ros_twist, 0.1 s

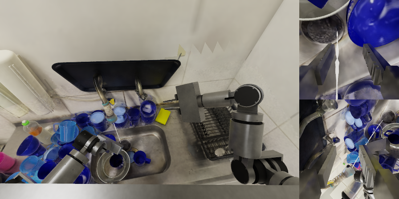R 443 -78 473, 37 71 -61, -70 -22 -68, 26. L 423 225 114, 47 3 -88, 37 90 23, 32. Base. Camera 81 -2 923, 66 0 -75, 1 -100 0

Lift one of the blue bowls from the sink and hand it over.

right_twist: {linear: {x: 0.000, y: 0.000, z: 0.000}, angular: {x: 0.00, y: 0.00, z: 0.00}}
right_gripper: {position: 0.024}
left_twist: {linear: {x: 0.012, y: -0.006, z: -0.019}, angular: {x: -0.01, y: -0.03, z: -0.03}}
left_gripper: {position: 0.030}
cmd_vel: {linear: {x: 0.000, y: 0.000}, angular: {z: 0.00}}
